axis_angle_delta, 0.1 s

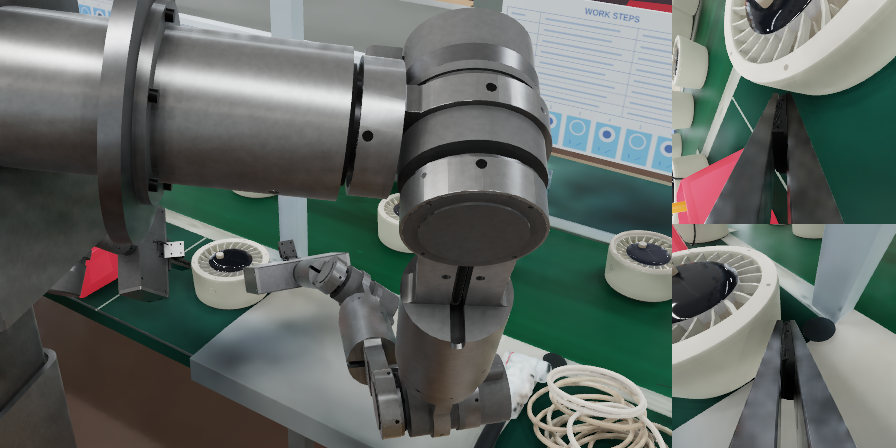R 654 -95 48, 66 56 -51, 62 -78 -5, 0. L 609 74 56, 72 -17 -68, -69 -33 -65, 0. Base. Camera -496 -564 887, 82 25 -51, 30 -96 0

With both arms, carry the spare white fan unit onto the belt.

right position: 0.0 0.2 0.1; rotation: -0.46 -0.71 0.53 0.1
left position: 0.1 -0.2 -0.1
base: 0.0 0.0 0.0
